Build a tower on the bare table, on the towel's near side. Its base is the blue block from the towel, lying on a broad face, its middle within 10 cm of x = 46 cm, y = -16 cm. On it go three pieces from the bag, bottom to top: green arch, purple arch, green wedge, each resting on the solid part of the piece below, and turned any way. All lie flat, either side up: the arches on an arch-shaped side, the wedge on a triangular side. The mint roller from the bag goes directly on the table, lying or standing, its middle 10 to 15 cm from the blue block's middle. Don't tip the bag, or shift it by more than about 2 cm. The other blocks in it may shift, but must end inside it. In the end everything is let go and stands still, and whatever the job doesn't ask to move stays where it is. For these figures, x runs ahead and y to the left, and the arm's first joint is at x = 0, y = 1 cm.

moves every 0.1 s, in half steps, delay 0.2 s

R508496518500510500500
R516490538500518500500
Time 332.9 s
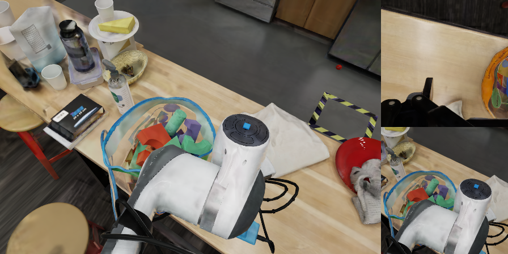C556 R519666299499600495408501539088e469582194

R529484565500530498500
R539480586500538500500
R539480586498538500500
R542484593498540502500
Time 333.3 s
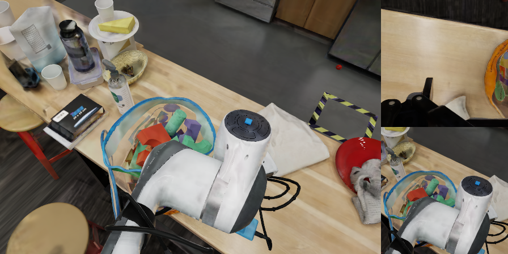C556 R521666302500600496412501547088e470581197

R543486599498544502500
R538488592500540502500
R537490596500540502500
R538492600500544502500
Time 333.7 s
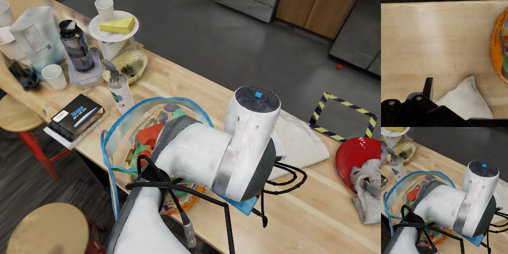C556 R526664313500600496422503563088e475578208

R534492591500540502500
R537496596500540502500
R541500598500544502500
R536502589500540502500
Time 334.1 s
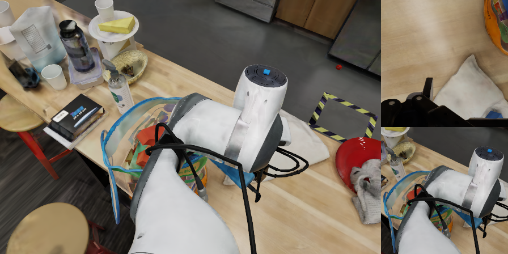C556 R531664324500600496436503576088e480577220

R539506594500540502500
R541510597500542500500
R539508588500538500500
R542514591500540500500
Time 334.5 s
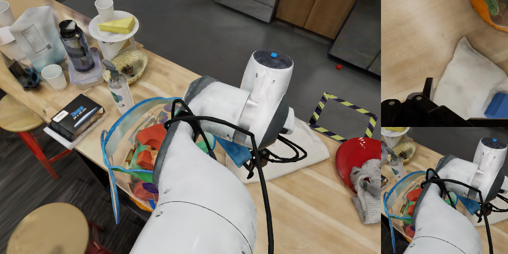C556 R536665336499600496452503587088e486578231

R546516593500542498500
R543516587500538498500
R546520591498540498500
R548522594498542498500
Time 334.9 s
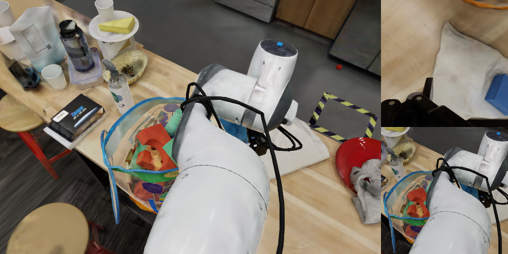C556 R540668347498600497470503595088e492581241

R545520587499538496500
R545522589497540495500
R546522593497540495500
R541518588496538497500
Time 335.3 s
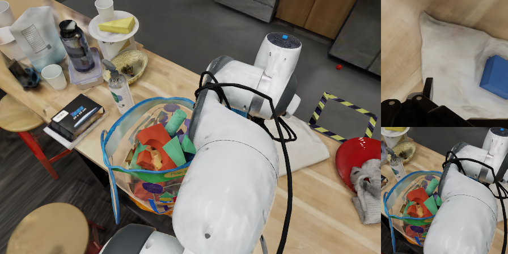C556 R546672358497600497489502599088e498586252

R541522588496538497500
R545524587495540497500
R543522578495538497500
R539530569495534497500
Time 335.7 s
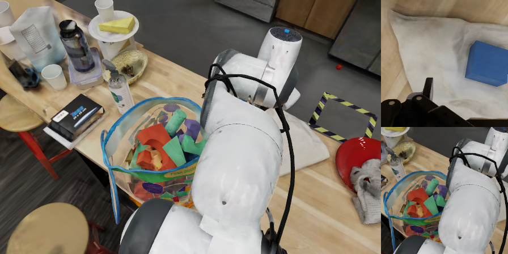C556 R551676370498600499508501600088e503593262

R533534558495528497500
R527534547495522497500
R523530537495518497500
R520522531495516497500
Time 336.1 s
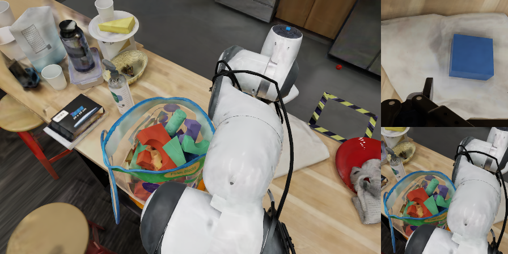C556 R555682379497600499523502597088e507601271

R518512522495512497500
R513508515496510497500
R511506508496506497500
R507508504496504497500
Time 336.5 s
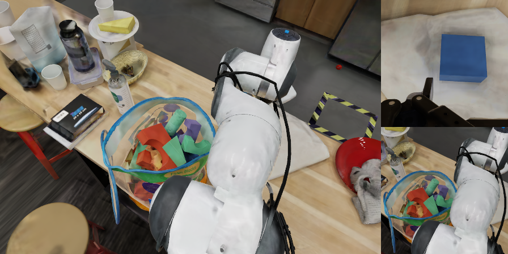C556 R557687383497600498529502596088e509607275

R507510504496504497500
R507512504497504495500
R507510504497504495500
R507504506
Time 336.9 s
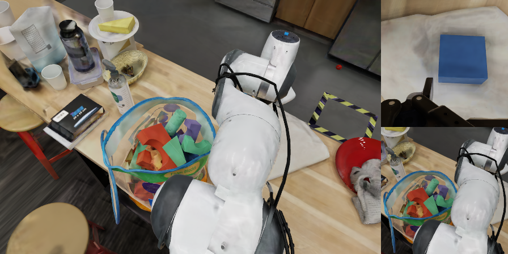C556 R557690383497600498530503595088e509608276

R509498506
R509496506
R511494506
R511494506
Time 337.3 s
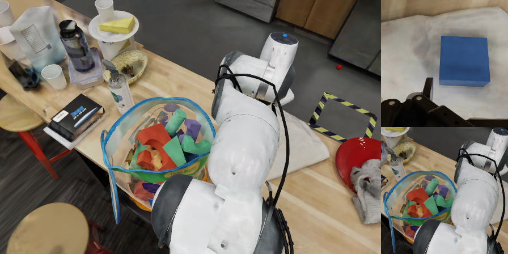C556 R557691383497600497530504595088e509609277

R509496506
R505498505
hold
hold
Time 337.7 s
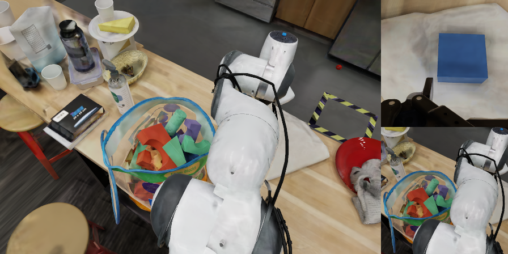C556 R558691384498600497531504595088e509609277

hold
hold
R499498496
R499498496
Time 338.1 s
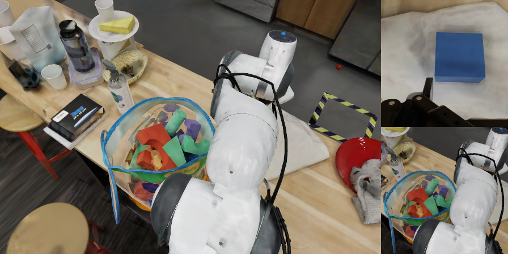C556 R558691384499600497532503595088e509610278

R497498495
R497498495
R499498496
R498498498
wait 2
R499514496
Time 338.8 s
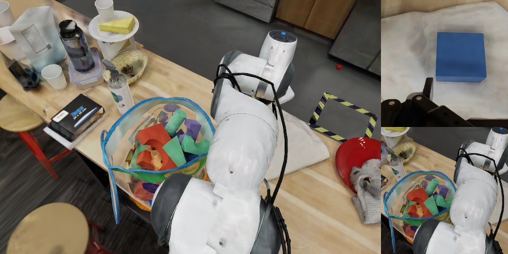C556 R558691384499600496532504595088e509610278

R497528493
R497530493
R498538491
R499538494
R499536496504500499500
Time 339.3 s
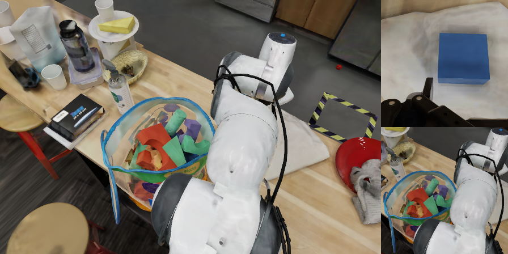C556 R558693383499600495532505595088e509610278

R501534496
R501530496
R501528496
R499526496
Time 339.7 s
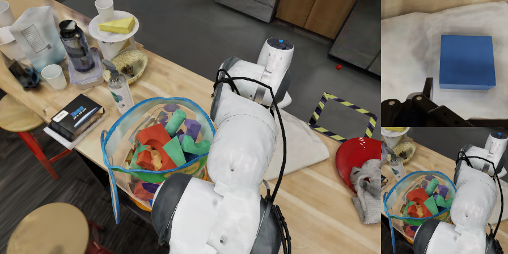C556 R557697383499600495532505595088e509610278

R499524496
R498520498
R500514498
R500510498
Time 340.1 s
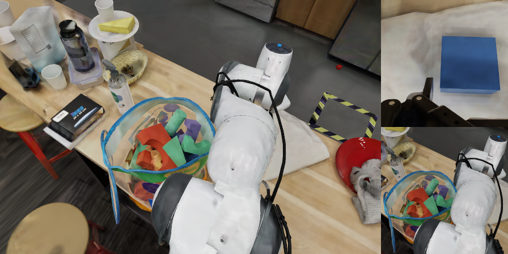C556 R557699382499600495532505595088e509610278

R500508500
R500508500
R498506498
R499502496
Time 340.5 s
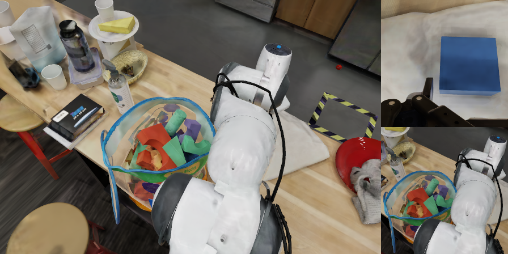C556 R557700382499600496532504595088e509610278

R499496494
R497492493
R497492495
R498494498
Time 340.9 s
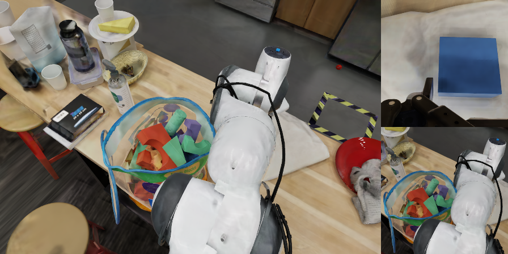C556 R558702382499600497532503595088e509610278

hold
hold
R500504502
R500504502
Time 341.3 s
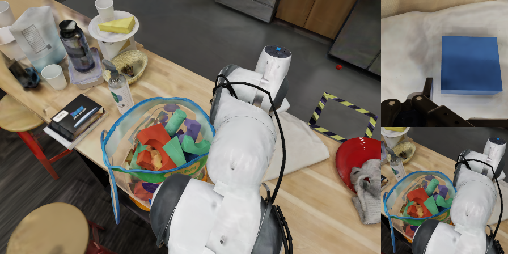C556 R557701382500600497532503595088e509609277

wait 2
R499502504
R499502504
R499502504
R499502504
R499516504502500502500
R499528504
R499542504
R499550504
R499544504
R499536504
R499524504
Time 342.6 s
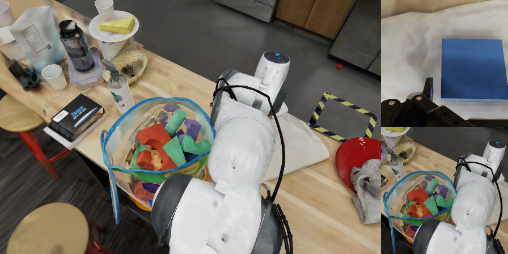C556 R557706382499600497532503595088e509610278

R499516504
R500510502
R500506502
R500504502
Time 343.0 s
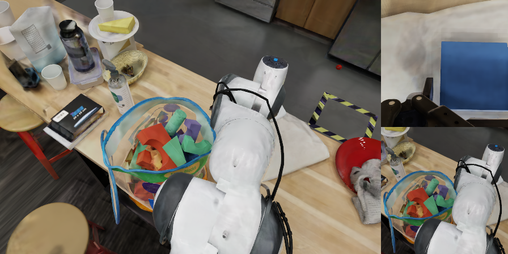C556 R557709382499600497532503595088e510611278

R500504502
R500502502502500500460
R500502502502500500460
R500500502500500500460
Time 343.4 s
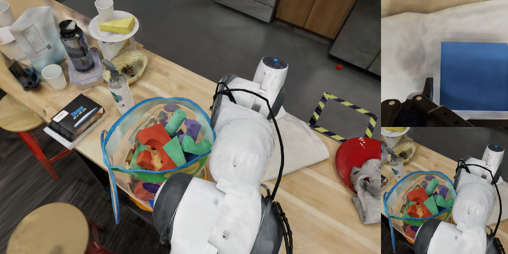C556 R557710382499600497533503595087e510611278

R498500500500500500460
R498498500500500500460
R498498500500500500460
R498480500500500500460
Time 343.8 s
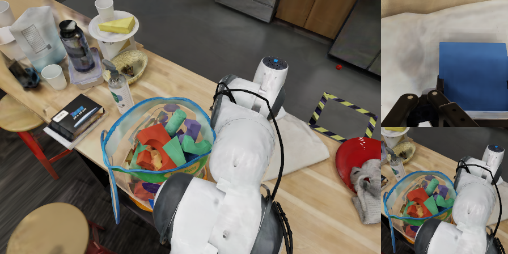C556 R557710382499600498533503595066e510611278

R498460500500500500460
R498438500
R498418498
R497420495
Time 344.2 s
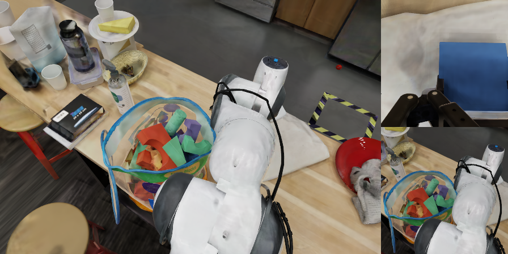C556 R557709382499600498533502595066e509610278

R497428493
R497452493
R497472493
R497484493
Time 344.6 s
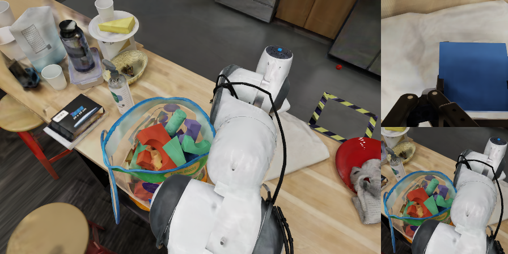C556 R558699383499600500533501595066e509608276

R497488493
R497488493
R497488493
R499488496
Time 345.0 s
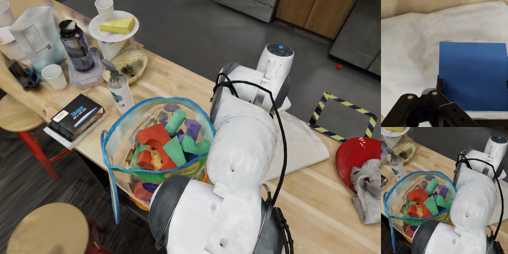C556 R557698383499600499533501595066e508607276

R500490498
R500494500
hold
hold
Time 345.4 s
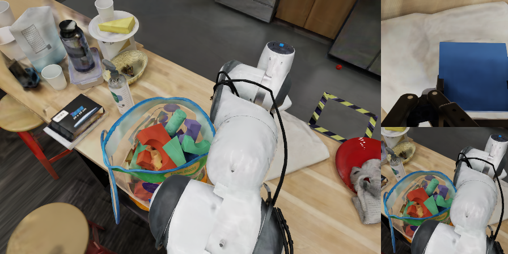C556 R557696382499600498533502595066e508607276

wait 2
R500482490499496504490
R499462477501494506490
R499468449501488515490
R498480424502484521490
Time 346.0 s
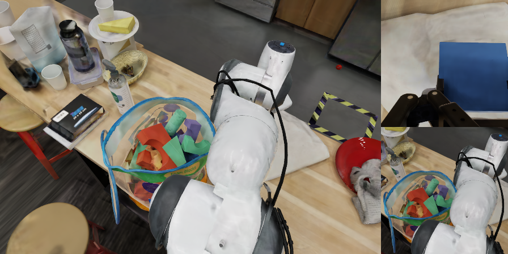C556 R557695381498600497532503595066e509607276

R495498405503482525490
R492514394502480527490
R483522388502480527490
R476522389502478527490
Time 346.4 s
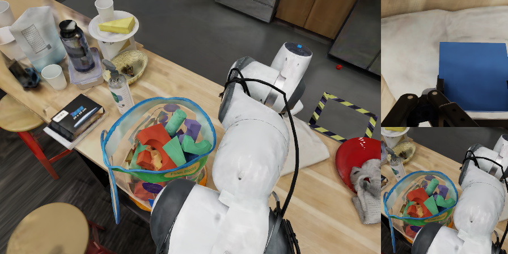C556 R558692373488599498524505597066e510603271

R472520388502478527490
R472518390504478528490
R474518392504478528490
R474518390504478528490
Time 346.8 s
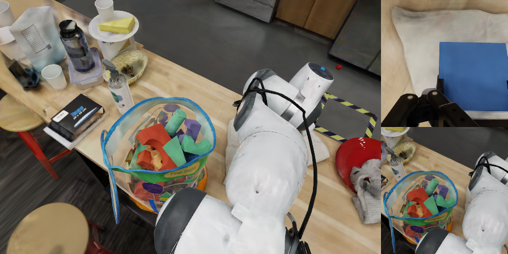C556 R558696359474597496511507599066e512599265

R476520391502480527490
R476520393502480527490
R477520395503480525490
R477518395503480525490
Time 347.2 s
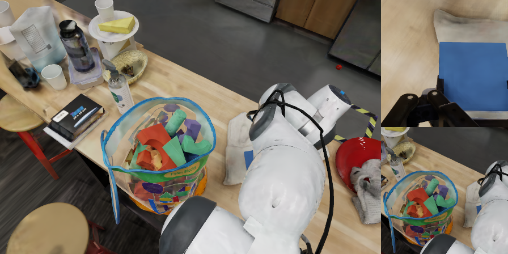C556 R556699344461592494499506600066e514596259

R477518397503480525490
R479520397503480525490
R481522398503480525490
R482522402503480525490
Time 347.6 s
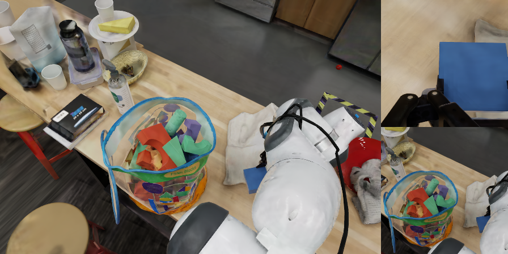C556 R555702330449585489487504599066e516595256

R484516429503488517490
R486528450501492513490
R487536465500494508490
R488542471499496506490
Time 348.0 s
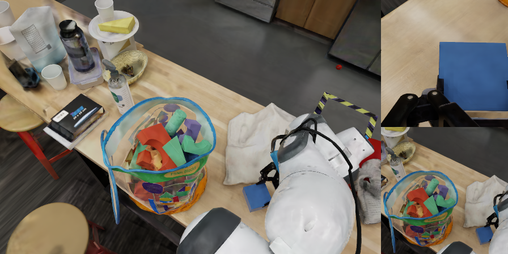C556 R554705317440579485477501597066e518595253

R491544476499498504490
R496542479499498504490
R501534484
R502532488
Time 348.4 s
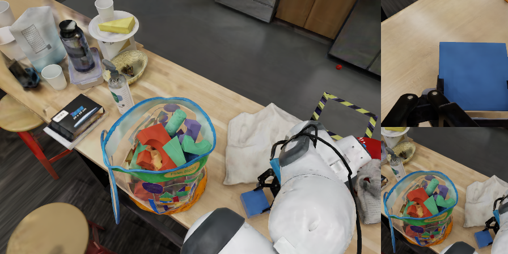C556 R552709314438576484474499596066e520595253

R504530493
R503532495
R505536495
R505538495
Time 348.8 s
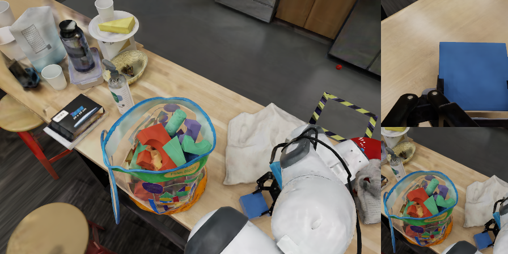C556 R551711313436575483473499596066e521597254

R505534495
R505528495
R505522495
R505518495501502494490
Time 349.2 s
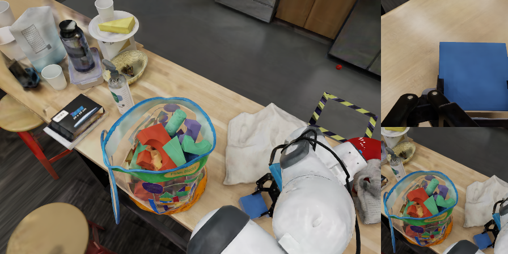C556 R552714313436575483473499596066e522598255

R503514495
R501508496
R499502496
hold
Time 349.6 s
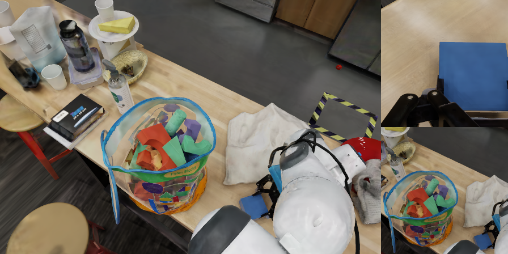C556 R552716312437576484474499596066e522598255

hold
hold
R498498498
R498498498
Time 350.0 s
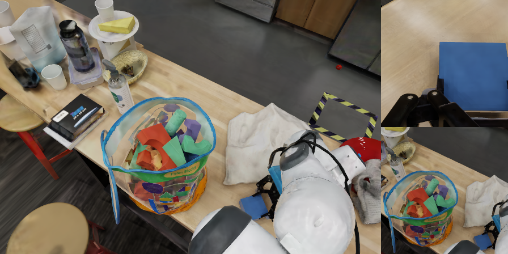C556 R552716312437576484474498597066e522598255

R498498498
R501498496
hold
hold
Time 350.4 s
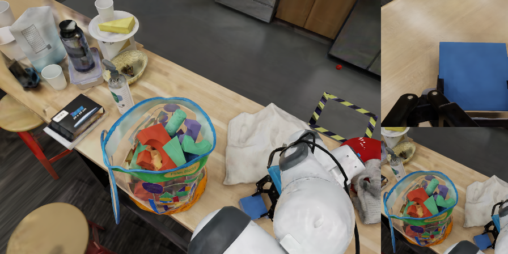C556 R552716312438576484474498596066e522597254

hold
hold
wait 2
R500498500498502500523
R500498500498502500523
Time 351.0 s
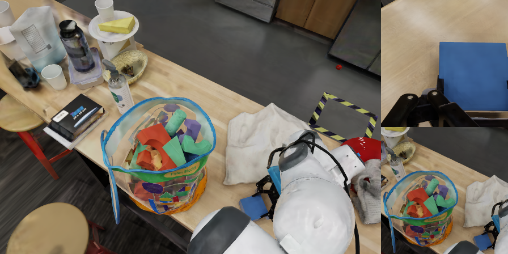C556 R552716312438577484473499596066e522597254

R500498500498502500523
R500496500498502502517
R500472500498500502508
R500448500
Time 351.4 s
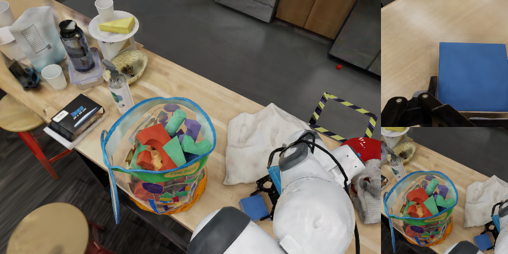C556 R552716312438577484474499596084e521597254

R498408502500500500500
R498374502
R486364509513490497500
R474366517524480493500
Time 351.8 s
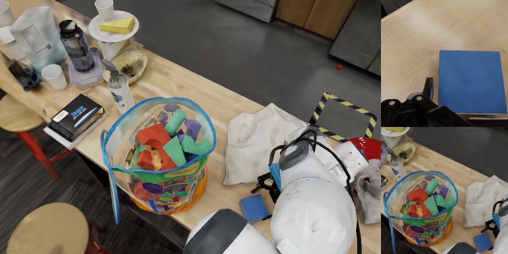C556 R552710312438577484474499596088e519595252

R458386524533470491500
R444404525539464490500
R436420523541462490460
R435428527543462491460
